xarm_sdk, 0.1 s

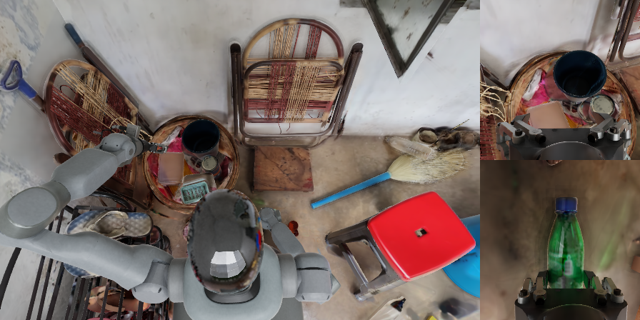R 386 -148 22, 32 -3 -95, 93 21 30, 51. L 537 335 538, 53 -14 -84, -27 -96 -1, 97. Camera -83 -30 1608, 46 1 -89, 1 -100 -1
right.set_servo_cartesian([385.6, -148.4, 22.1, 162.3, 5.2, 100.8])
right.set_gripper_position(446)
left.set_servo_cartesian([537.4, 335.4, 538.4, -179.1, -33.1, -16.2])
left.set_gripper_position(850)

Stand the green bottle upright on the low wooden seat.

right.set_servo_cartesian([385.9, -149.2, 22.8, 162.0, 5.3, 100.8])
right.set_gripper_position(91)
left.set_servo_cartesian([537.1, 334.5, 538.0, -179.1, -33.2, -16.2])
left.set_gripper_position(820)
